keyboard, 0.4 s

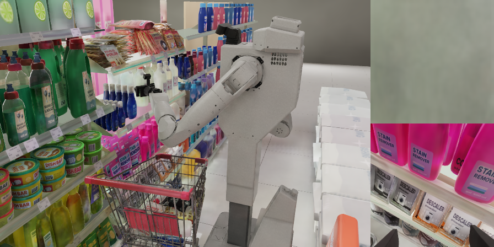R 26 733 2043, -87 49 -5, -12 -12 98, 51. L -281 501 2037, -55 0 84, 84 -1 55, 82. Camera 301, 0 34 94, 100 0 0

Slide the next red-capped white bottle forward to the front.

L> d22 r13 s16 x41
